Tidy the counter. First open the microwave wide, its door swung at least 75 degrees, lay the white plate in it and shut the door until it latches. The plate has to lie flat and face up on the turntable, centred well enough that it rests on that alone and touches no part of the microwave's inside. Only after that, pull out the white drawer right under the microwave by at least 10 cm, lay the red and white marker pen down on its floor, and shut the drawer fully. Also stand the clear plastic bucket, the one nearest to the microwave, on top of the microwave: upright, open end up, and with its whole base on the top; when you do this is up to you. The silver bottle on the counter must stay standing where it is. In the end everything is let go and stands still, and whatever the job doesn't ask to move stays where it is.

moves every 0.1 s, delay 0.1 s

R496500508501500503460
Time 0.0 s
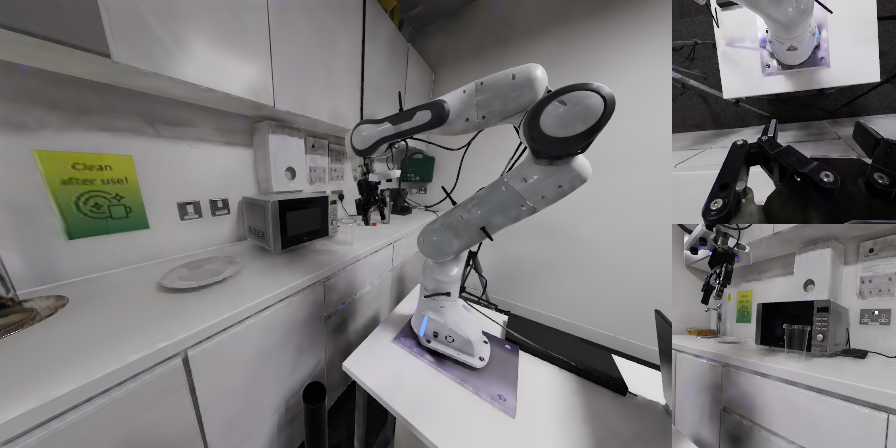C514 R540545422525596485423511437088e614474355

R492501517503501506460
R483501534506501512460
R478502548508502516464
R474503561512502520473
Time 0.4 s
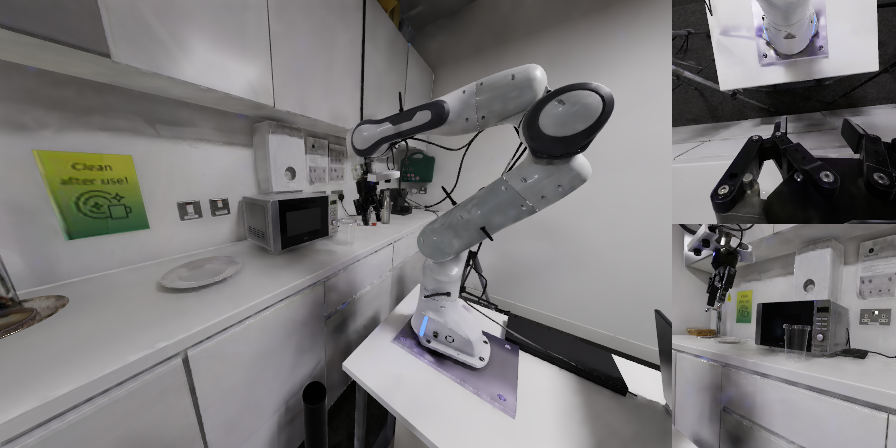C514 R535545429516598490421506439058e613473356

R473503570514502521483
R472503575517501520492
R472503576519501519500
R472503576521501517500
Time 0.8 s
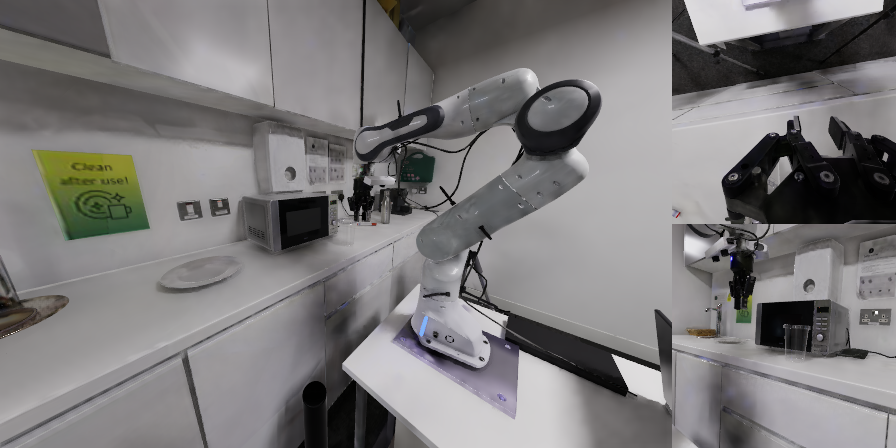C514 R525545449493600505419497441041e612472358

R473504575522501516500
R476504570522501513500
R478504565521501511500
R483503554518501508500
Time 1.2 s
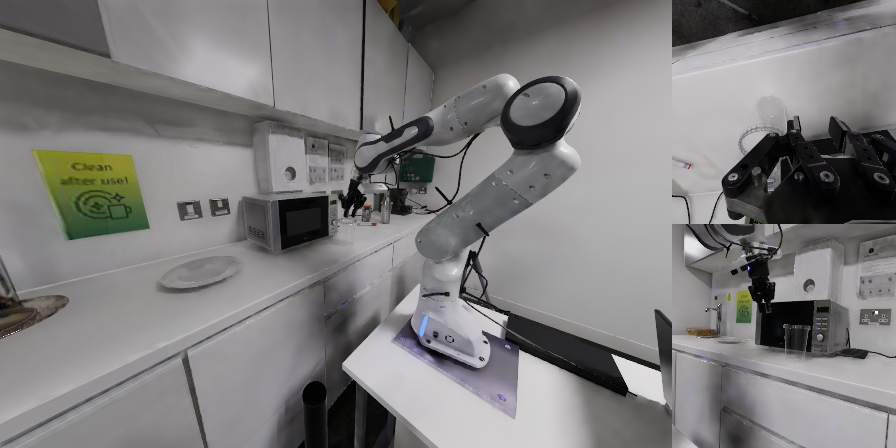C514 R515546469477593527418496443041e608469362

R486502546516501506500
R492501534512501503500
R496500526509501502500
R499500516506501500500
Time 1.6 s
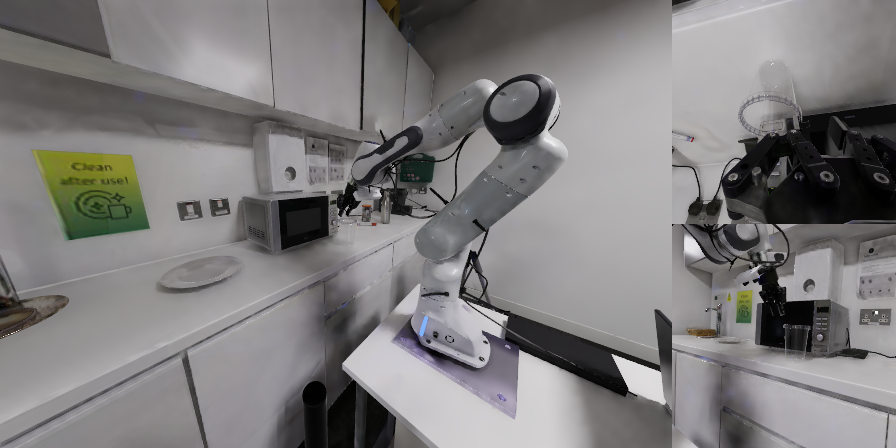C514 R511547480471588538418497443041e603467366

R501499510504501499500
R503499507503500499500
R503498506503501499500
R503498506503501499500
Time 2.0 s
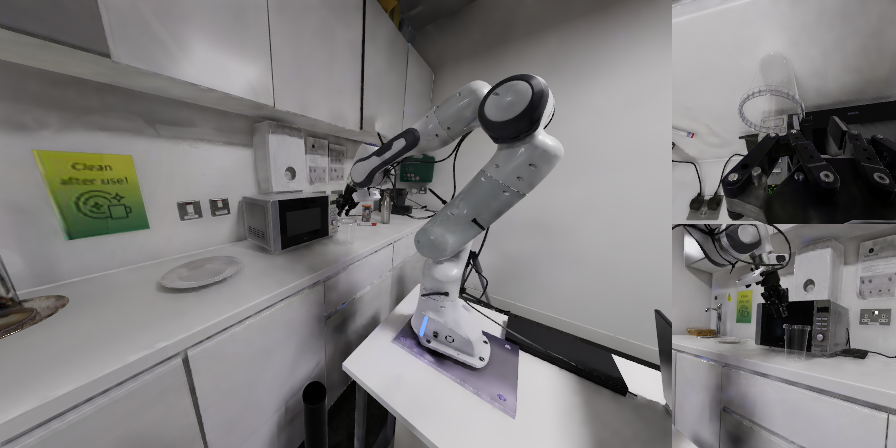C514 R510547481471587539418498443041e602466367

R504498506
R503499504
R502500503
hold
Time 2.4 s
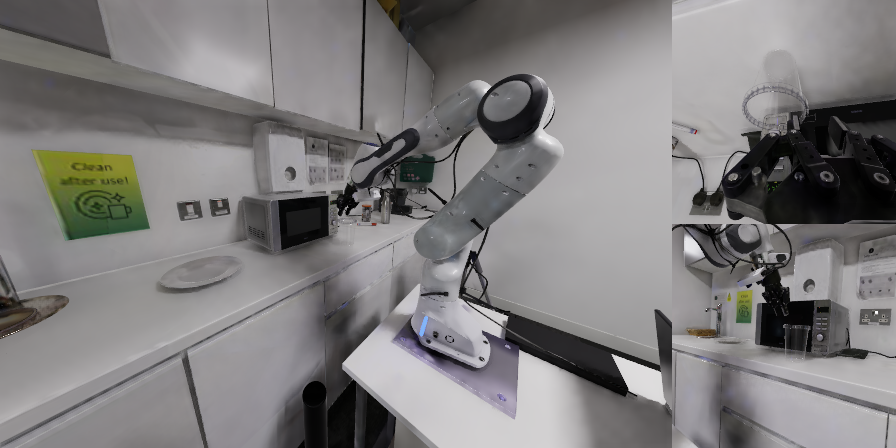C514 R511546482472587541418500443041e601466366

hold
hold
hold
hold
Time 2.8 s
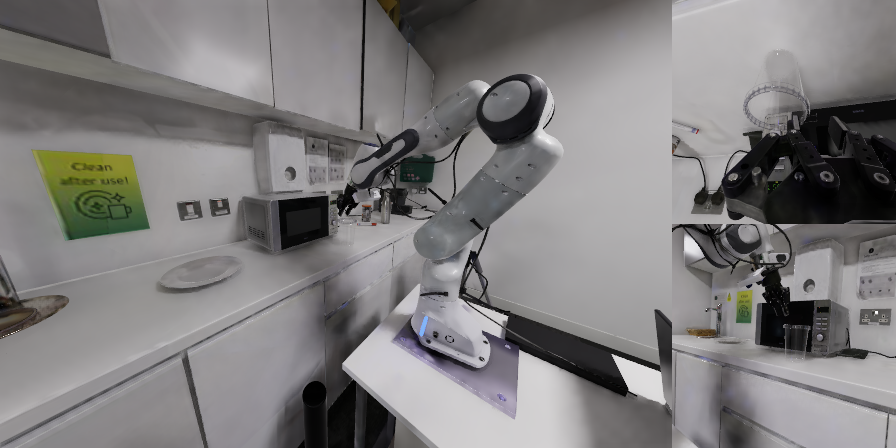C514 R511547482472587541417500444041e601466367

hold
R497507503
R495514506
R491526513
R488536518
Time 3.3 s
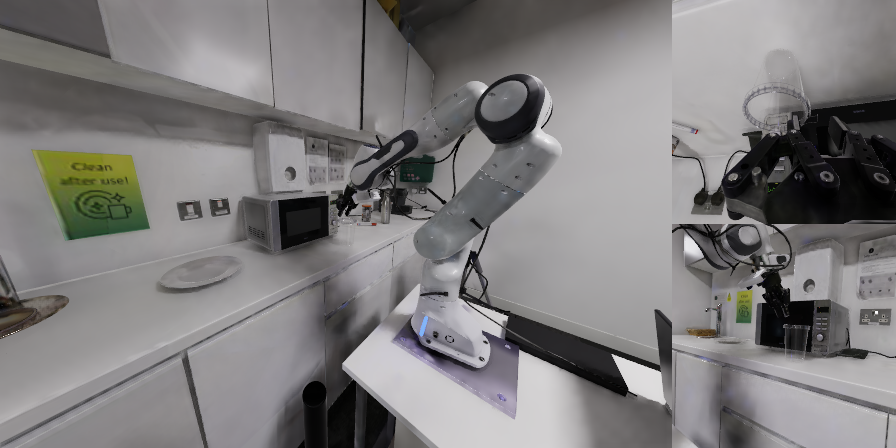C514 R510549483471586542417500444041e599465369

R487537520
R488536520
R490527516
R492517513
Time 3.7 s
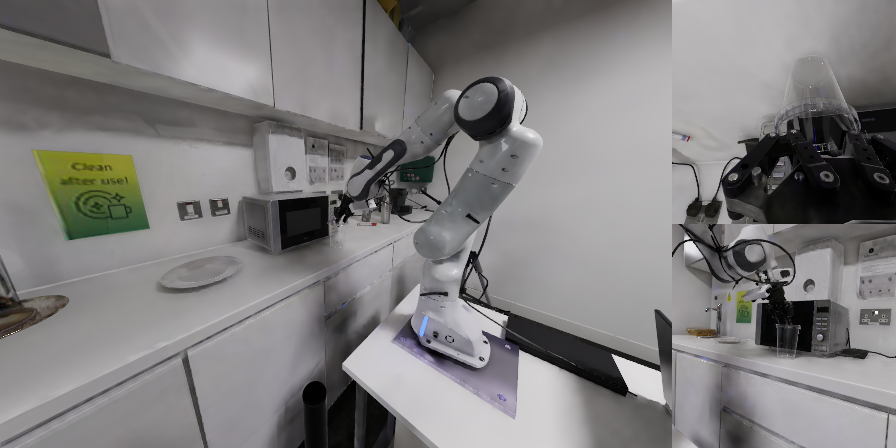C514 R507560488471586541417500444041e593463376

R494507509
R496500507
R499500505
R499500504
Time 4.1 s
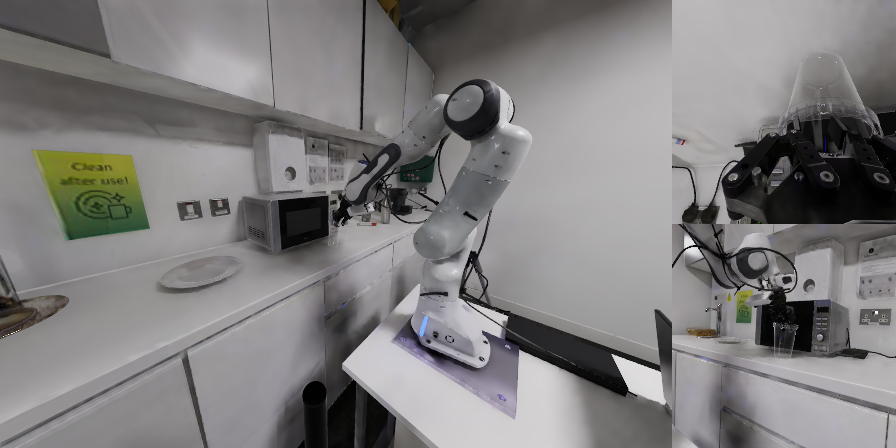C514 R506562489471586542417500444041e590462380

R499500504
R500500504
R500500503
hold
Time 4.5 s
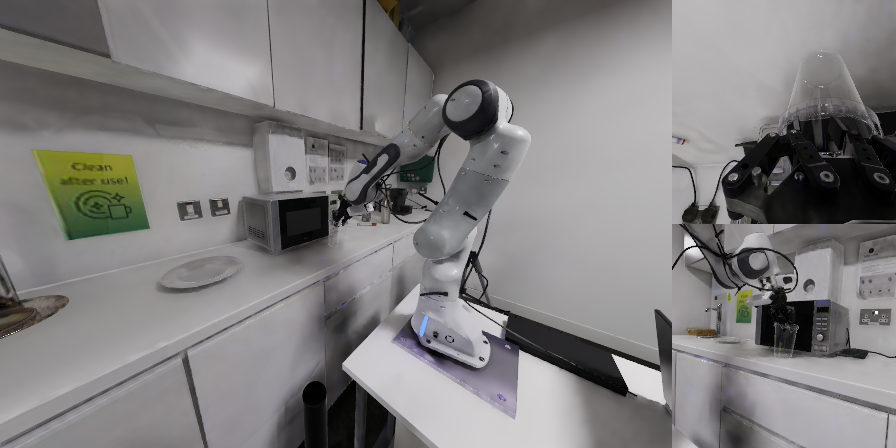C514 R506562490472586542417500444041e589462380

hold
hold
hold
R500499498
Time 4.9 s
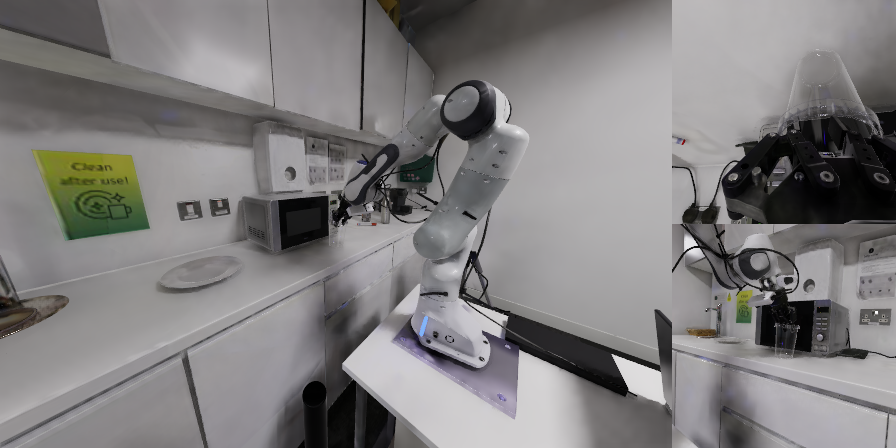C514 R506562491472586542417500444041e589462381

hold
hold
hold
hold
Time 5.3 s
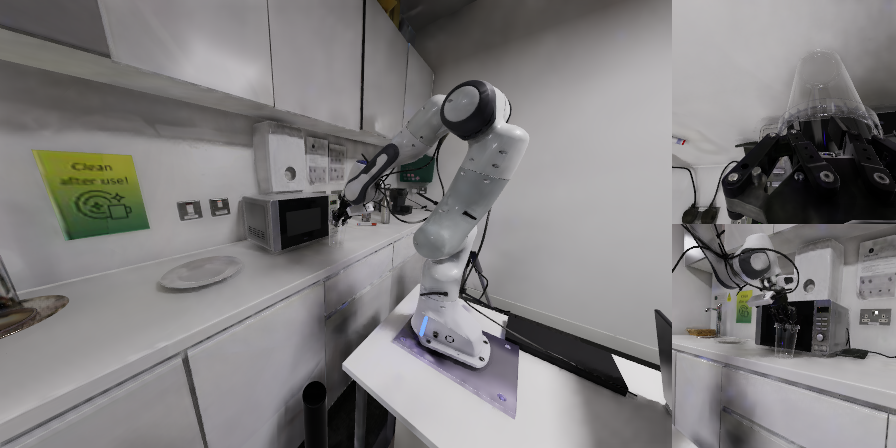C514 R506562490472587541417500444041e589462380

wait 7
R498489497
R495480494
R491470490
R489464487
R486464481
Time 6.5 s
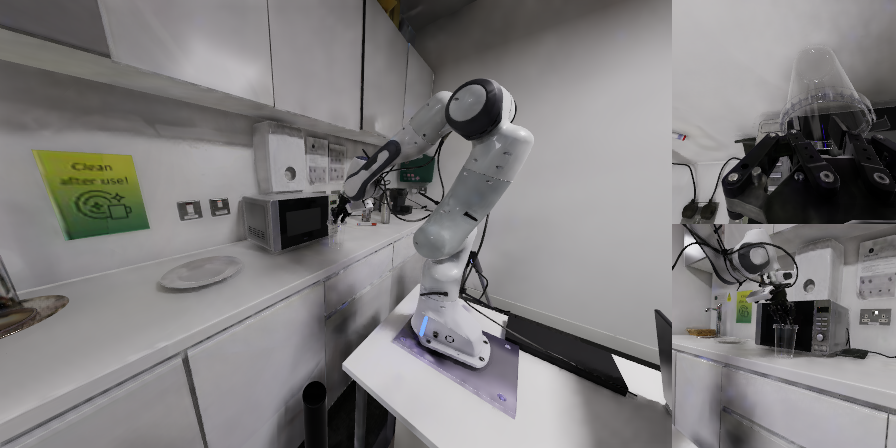C514 R504556488472587541418501443041e591463377

R484466476
R480481474
R478495473
R478515483
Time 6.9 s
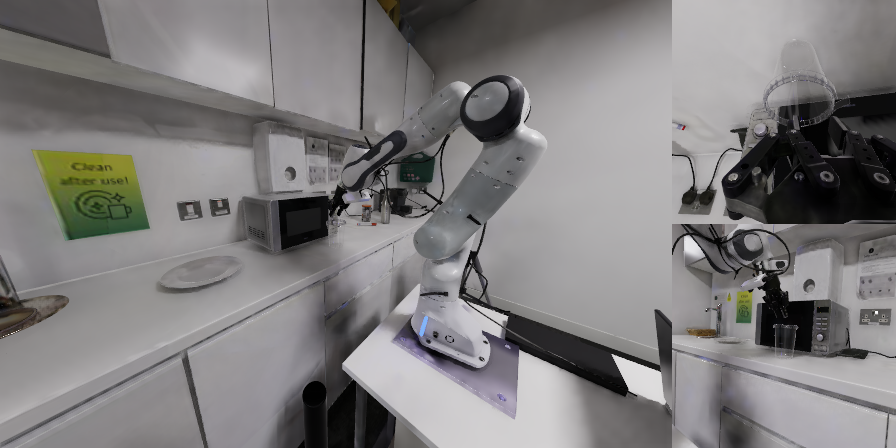C514 R498547481472586542418500443041e594463372

R480529493
R483539506
R483544516
R486539519
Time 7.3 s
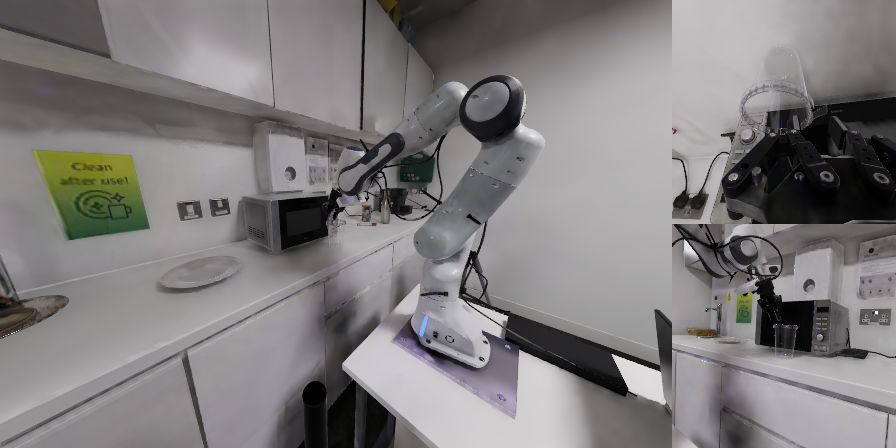C514 R494554478473587541418501443041e591463374

R488532518
R491521514
R493511510
R494505508
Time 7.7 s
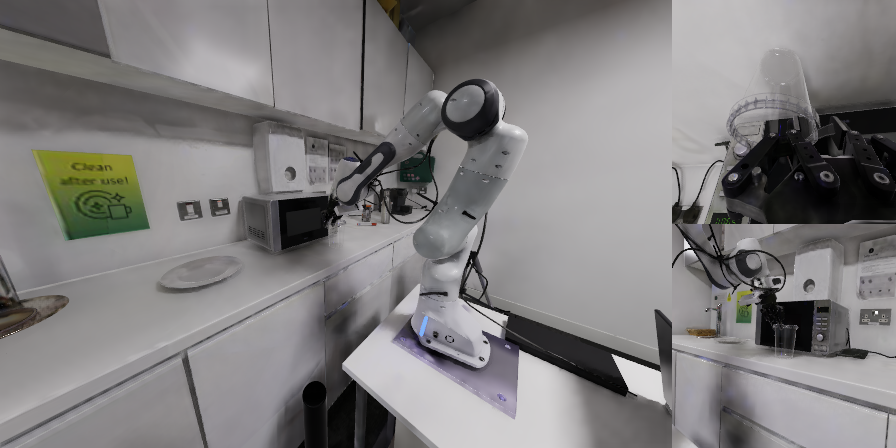C514 R492561481473587540418501443041e586462379

R494502507
R494502507
R495503507
R496503506
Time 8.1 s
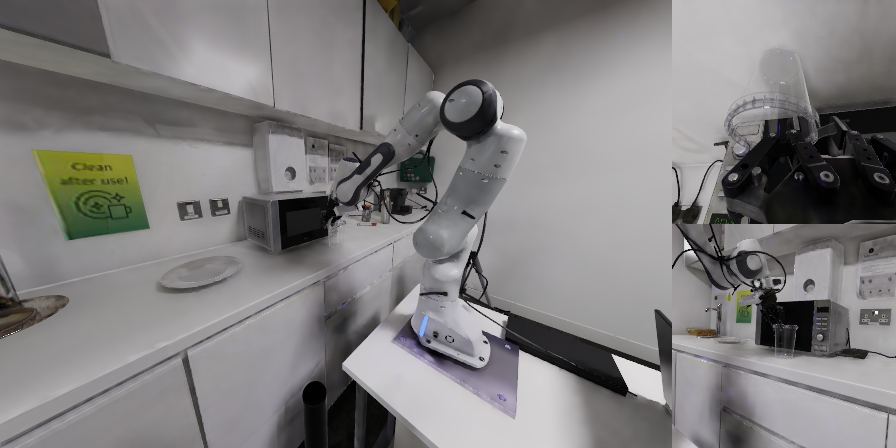C514 R492561482472587541417500443041e585462380

R497504505
R498502503
R498501502
hold
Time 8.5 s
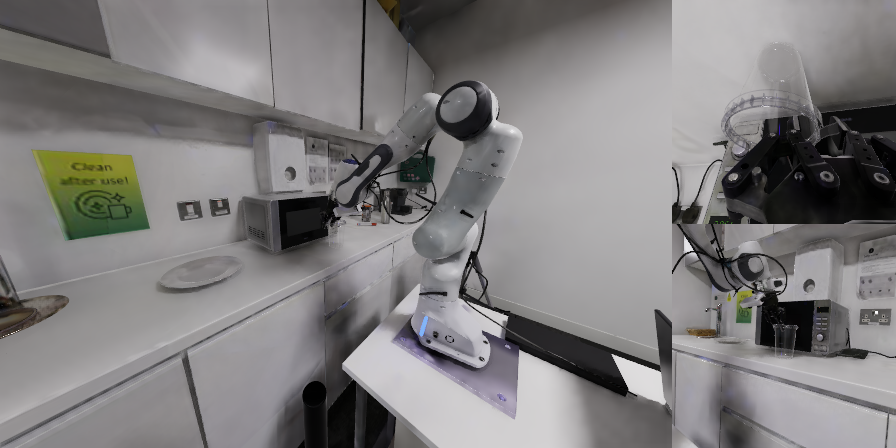C514 R491562483472587541417500444041e584462381

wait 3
R501499499
R501499499
R501499499
R501499499
R501499499
R501499499
R501499499
R501499499
R501499499
R501499499
R501499499
R501500499500499500460
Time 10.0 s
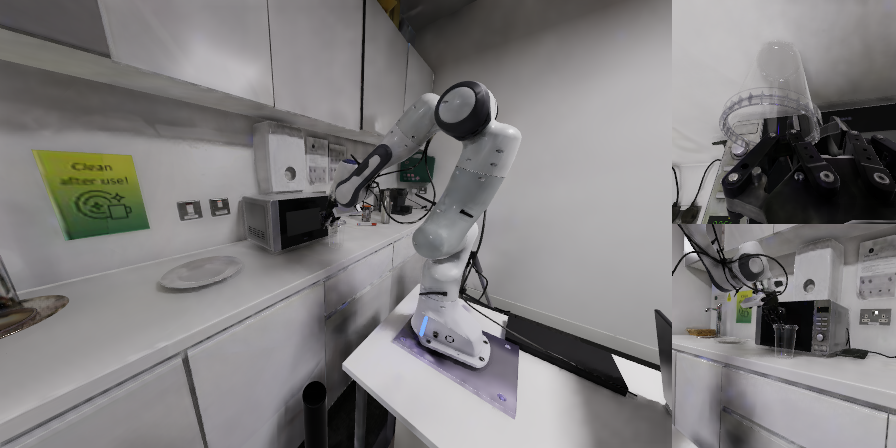C514 R491562483472587541417500444041e584462382

R501500499500499500460
R502500499500499500462
R502501499500499500472
R502501499500499500481
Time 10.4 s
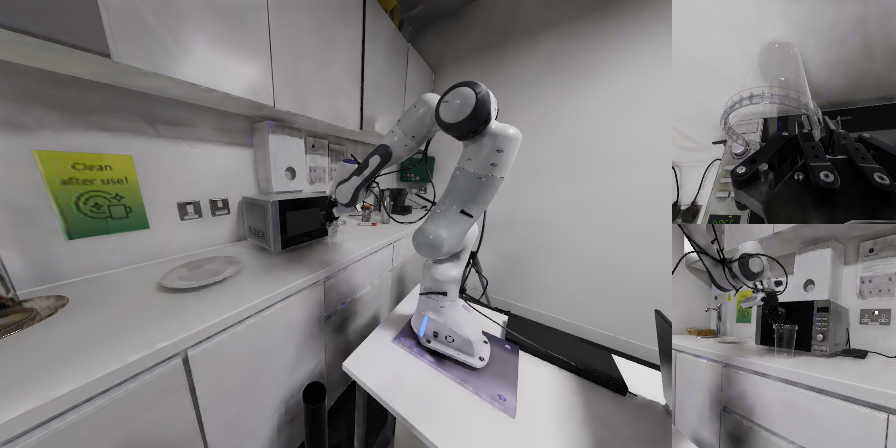C514 R491561483472586542417500444011e584462382

R502501498500499500490
R502501498500499500490
R501501499500499500490
hold
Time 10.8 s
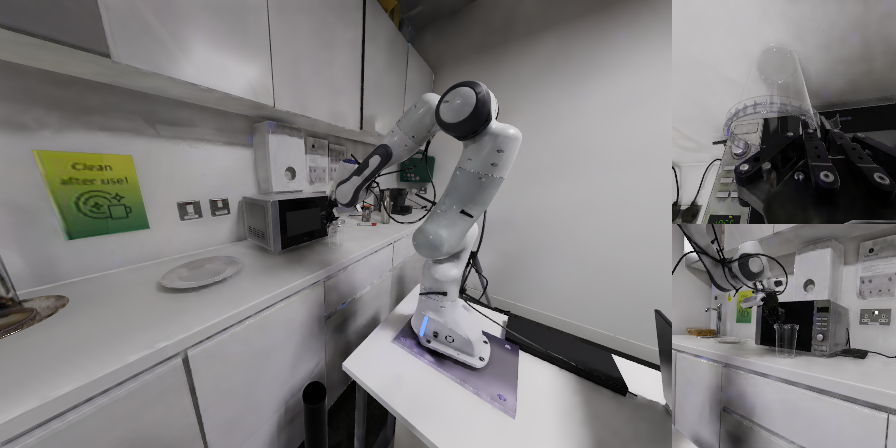C514 R491562483472586541418500443011e584462381

hold
hold
hold
R499491500
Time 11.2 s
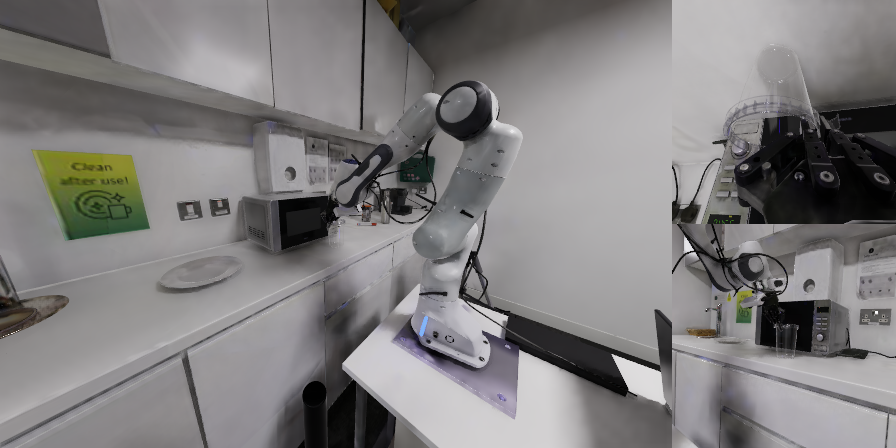C514 R491562483472586541418500443011e585462381

R499481502
R498460505
R497442507
R496425510499501499490
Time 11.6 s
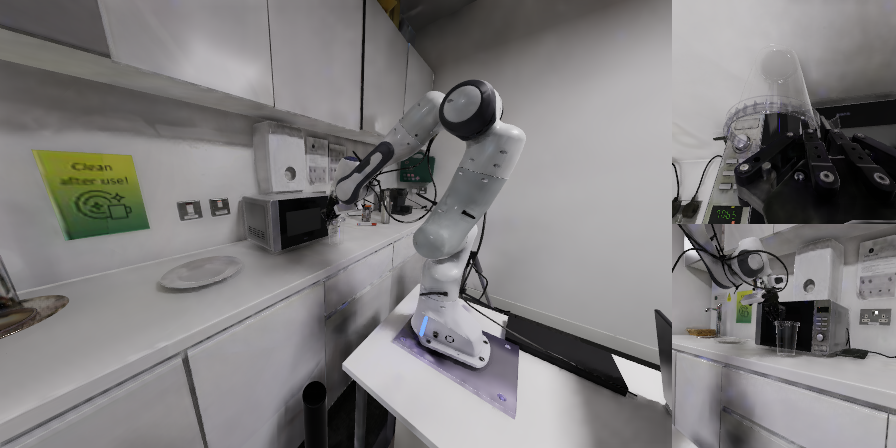C514 R491555484471586542418500443011e587462379

R495415511
R494412512
R493412512499501499490
R492414513
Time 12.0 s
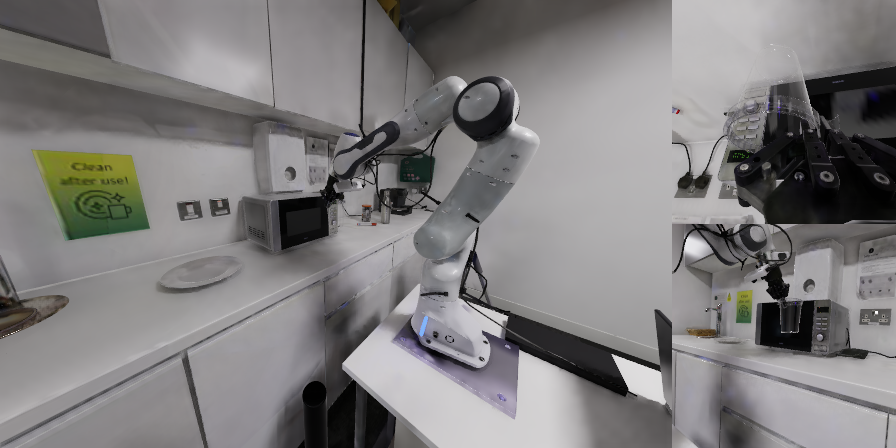C514 R491530486471586543418500443011e591463375

R491416515
R488419519
R485422524497498499490
R479433531497495499490
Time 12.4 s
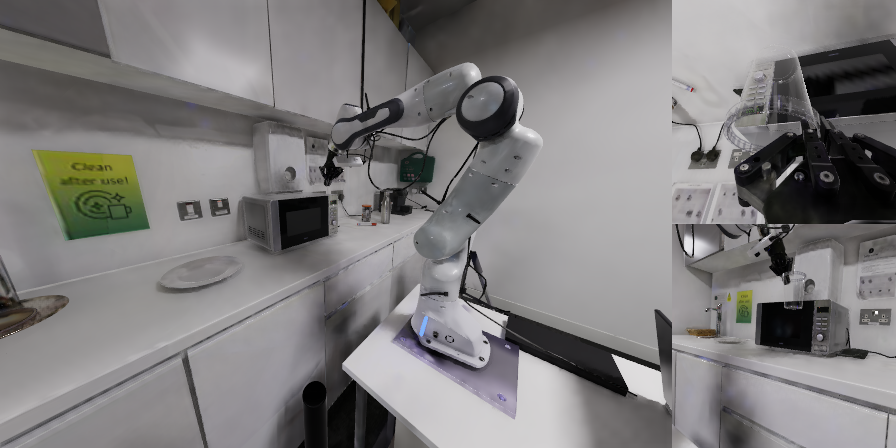C514 R491504489471585543418501443011e591463375

R473444538497492499490
R466462547497489498490
R461475552497486498490
R455492560497482498490
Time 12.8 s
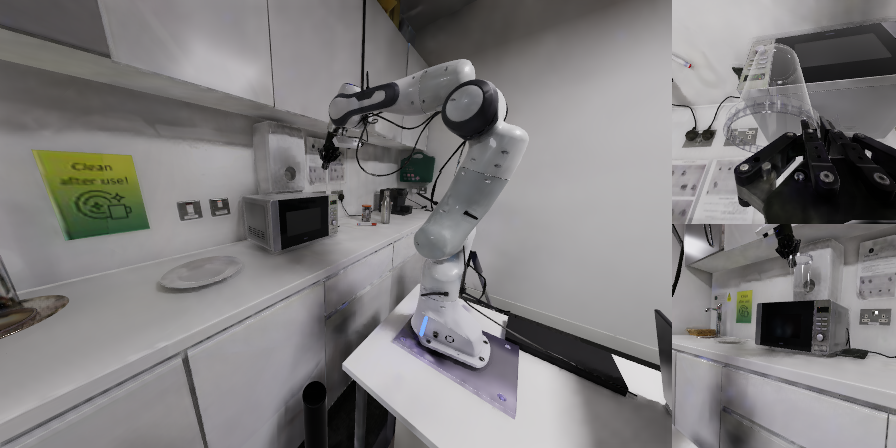C514 R486489497466585540424500435011e585462384

R451503565498479498490
R451511565498479498490
R452515562499479498490
R459520551499483498490
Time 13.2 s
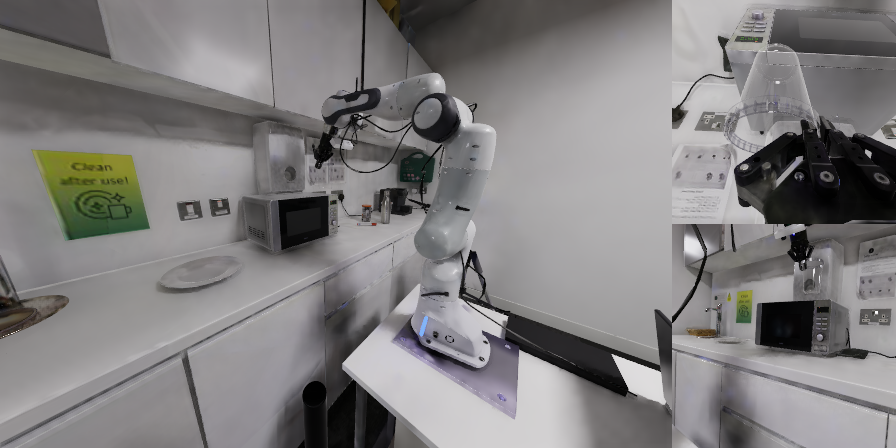C514 R475491512459586531439500421011e575463399

R467523540499487499490
R478521527499493499490
R487517518499496499490
R492508513
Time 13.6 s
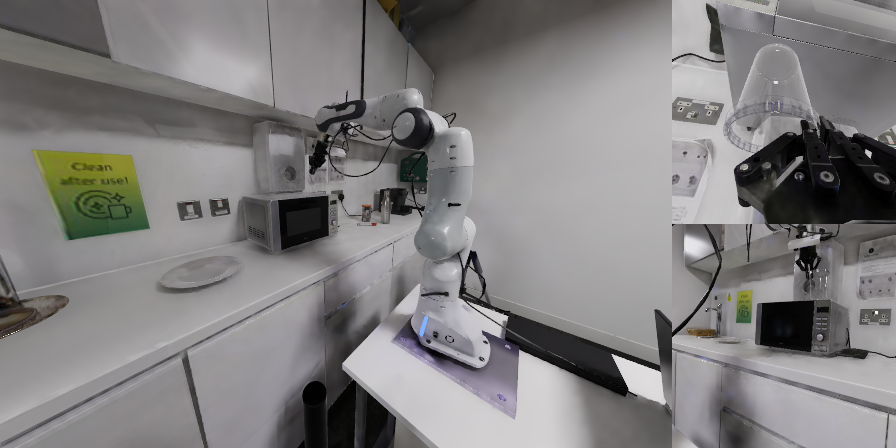C514 R468498520457587526448500415011e567466408

R494503510
R495502509
R496503509
R496503509
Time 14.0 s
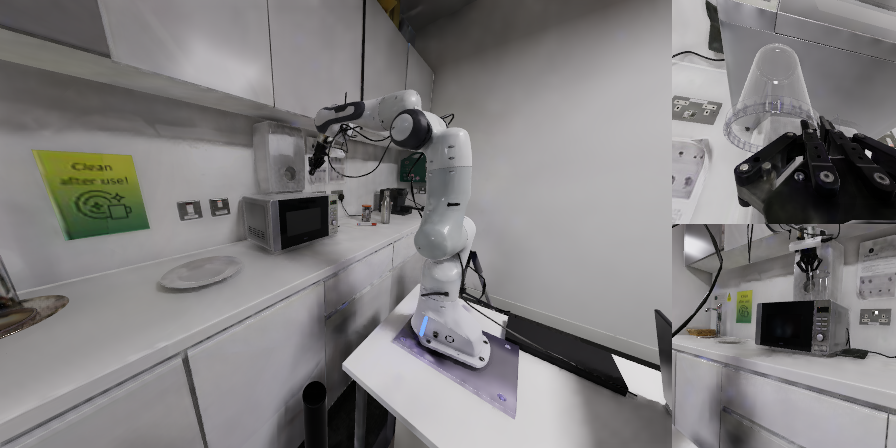C514 R468497520457586526449501414011e567467409

R496503509
R496503508
R496503506
R497502503
R498502500
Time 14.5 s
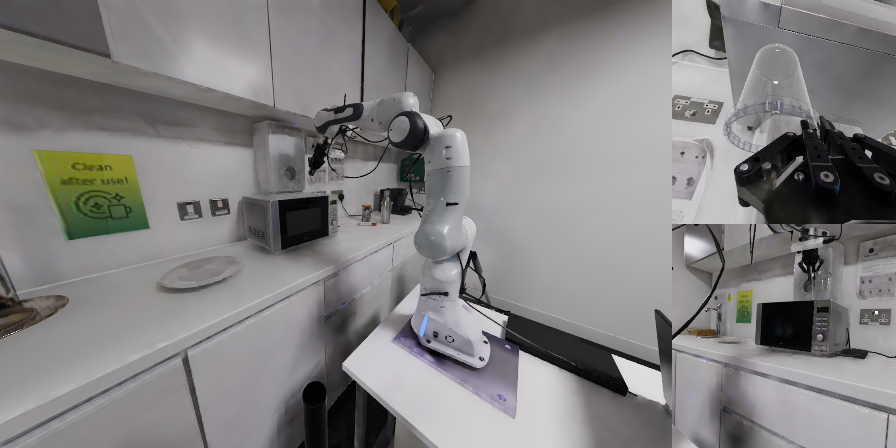C514 R467498523457586527448500415011e566468411

R499502498
R500502497
R500502497
R501502497
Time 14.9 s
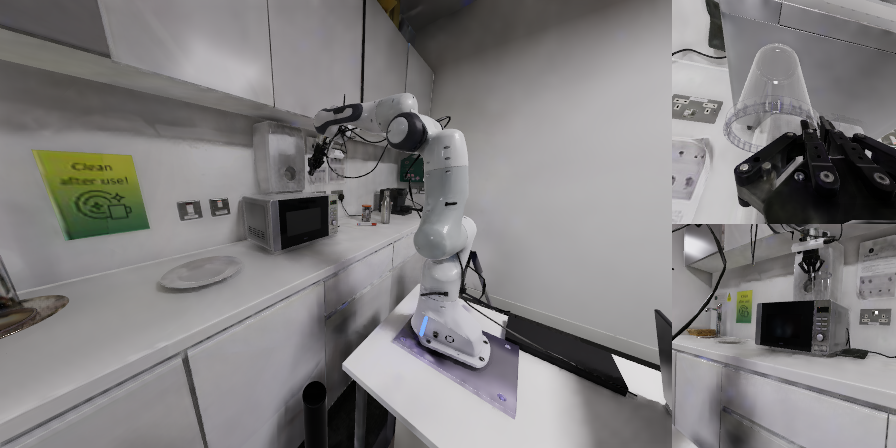C514 R466498523457586526448500414011e565468412

R501502498
R501502498
R501502498
R501502498
R501502498
R501502498
R501502498499500500520
R501502498499500500520
R501501498499500500520
R500498501501501501511
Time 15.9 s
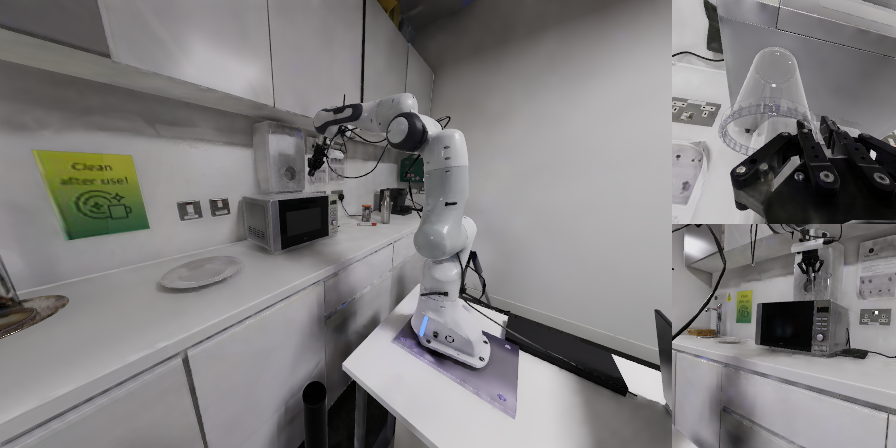C514 R467499522458587525449499414028e565468412

R500496502
R500495502
R500495502
R500495502
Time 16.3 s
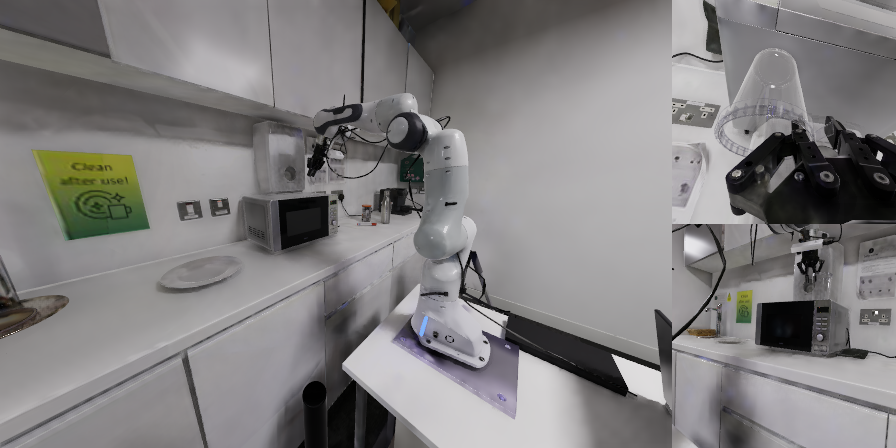C514 R467499522458587525449500414031e565468412

R500496501
R501497500
hold
hold
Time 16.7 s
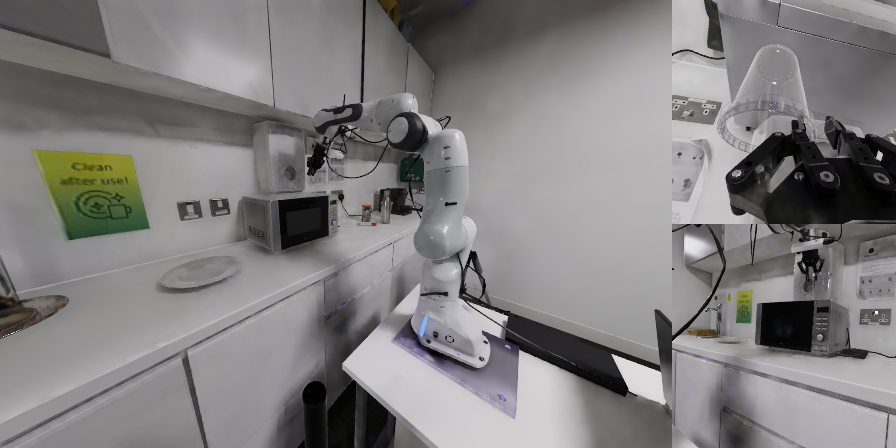C514 R466498523457586526448500414031e565468411

R506492497
R510484494
R520469489499500501500
R529457483499499502500
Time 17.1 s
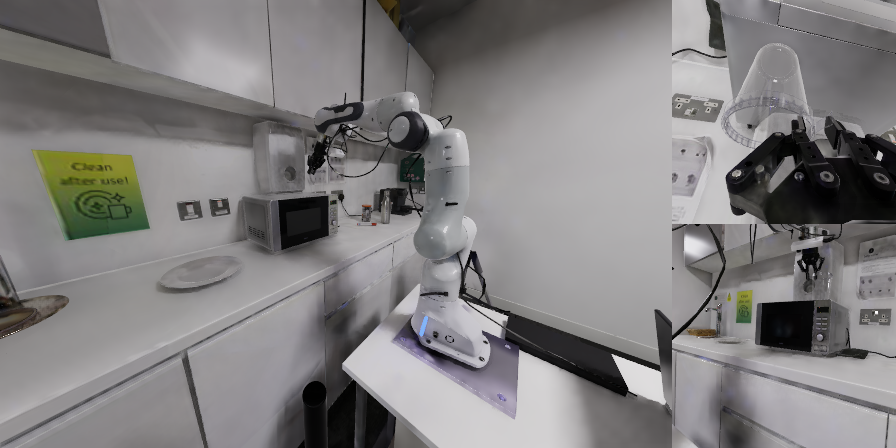C514 R469493522456586527448500415031e568467409

R540456479499498506500
R548459477500497511500
R549478479500495512500
R547496480499495512500
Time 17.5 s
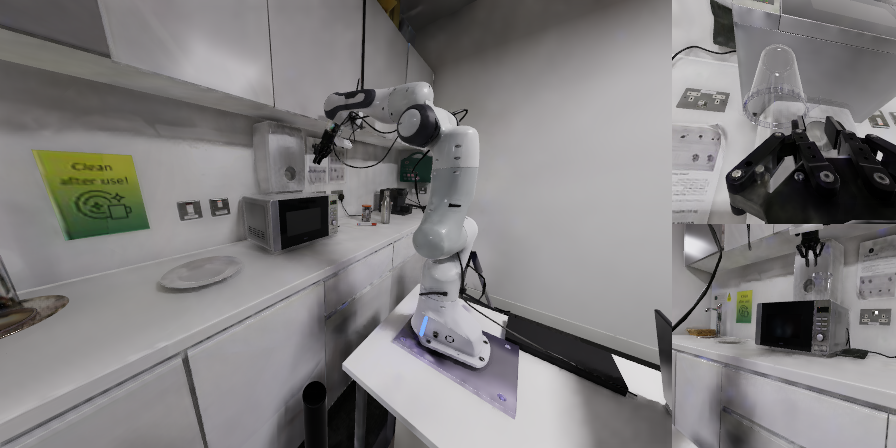C514 R479480517448581527448494415031e574464403

R541523485499494510500
R536543488499493509500
R531564492499492506500
R528577495499491504500
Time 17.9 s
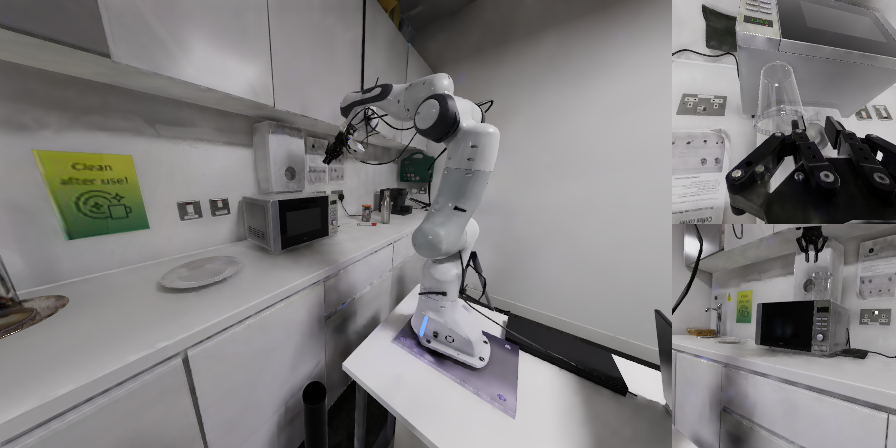C514 R490488514438576522453487413031e582462395

R523584497499491502500
R520586499500491501500
R516585500500491500500
R514583501501491500500
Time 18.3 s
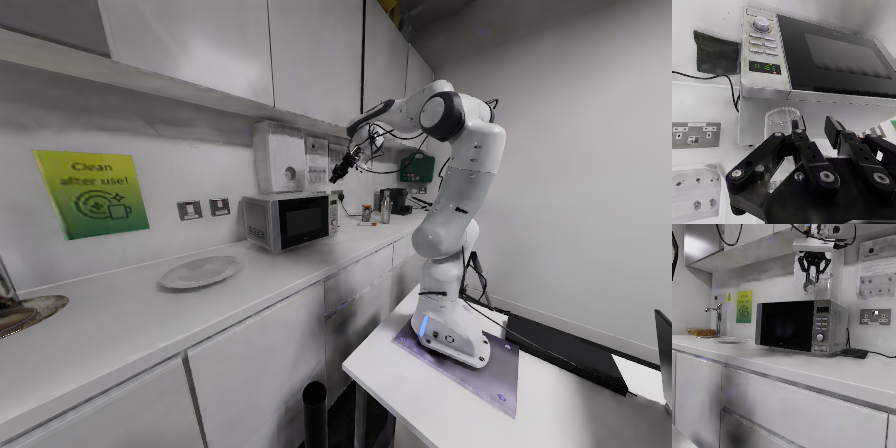C514 R497514514436575515459483410031e584462393

R512583504501491499500
R510583507501491499500
R509584509500491499500
R508584511501491498500
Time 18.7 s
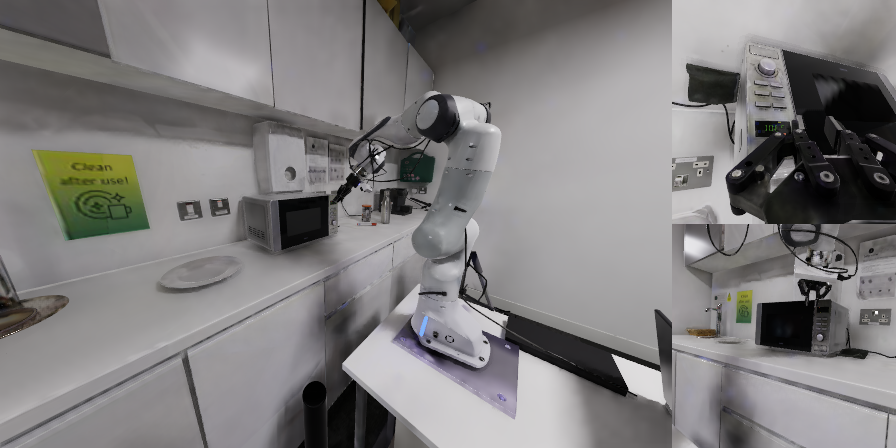C514 R502539513436576509465482408031e582462398

R508583512501491498500
R507582513501491498500
R505573513501492499500
R505565514501492499500
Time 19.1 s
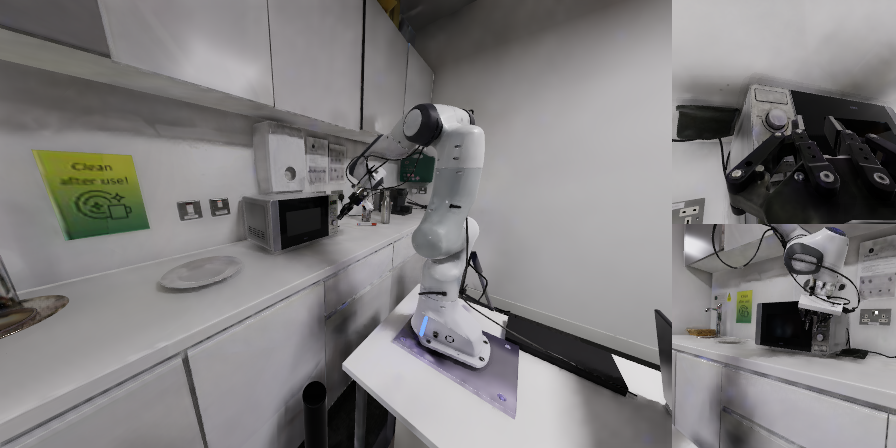C514 R506564513436577504471480406031e577465407

R497550519502493499500
R491538524502494499500
R483522528503496500500
R478511531503496500500
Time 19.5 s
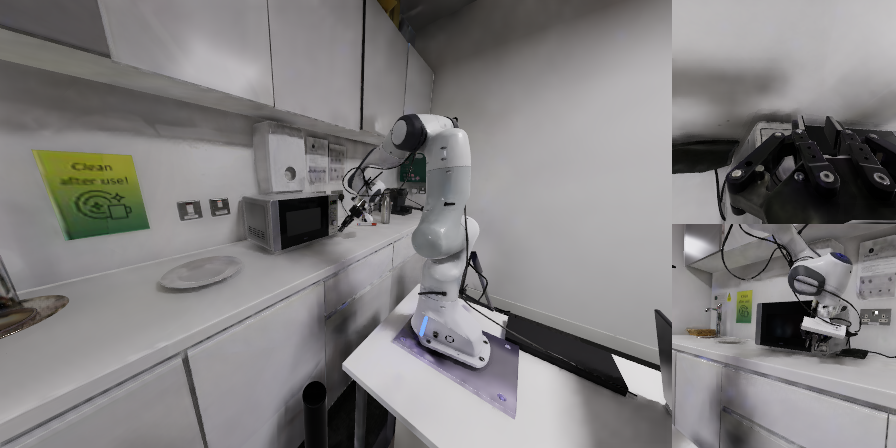C514 R506578515437578501473480406031e571468415

R477504529503497500500
R478501526503497500500
R479500523502497501500
R480500522502498501500
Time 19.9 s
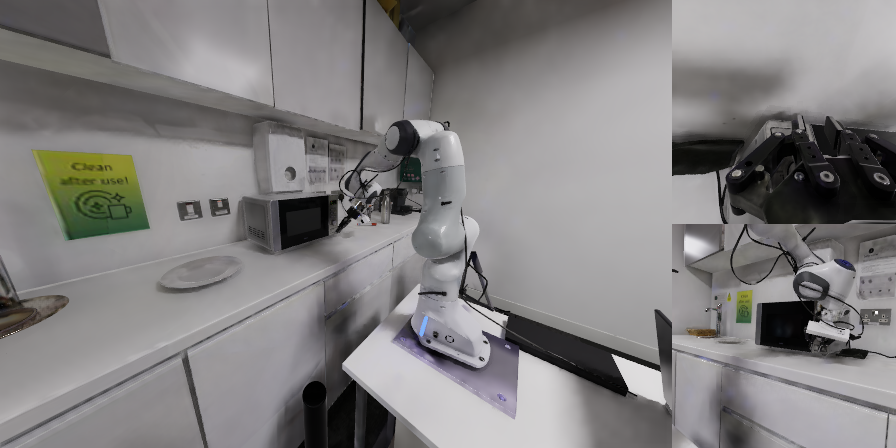C514 R503579520437578501474481405031e568470419

R481500520
R482500519
R484501516
R486501514
